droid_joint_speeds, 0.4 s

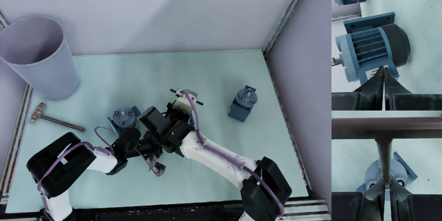R joints 51 101 77 -33 60 58, 357 -74 173, 85 -34 -41, -40 -91 -7, 7. L joints -41 110 35 51 24 101, 321 -23 63, 37 -86 -35, -14 33 -94, 2. Camera -41 -21 926, 47 0 -88, 4 -100 2

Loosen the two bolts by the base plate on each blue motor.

[0.00, -0.01, -0.02, 0.02, 0.00, -0.02, 1.00, 0.00, 0.00, 0.00, 0.00, 0.00, 0.00, 0.98]
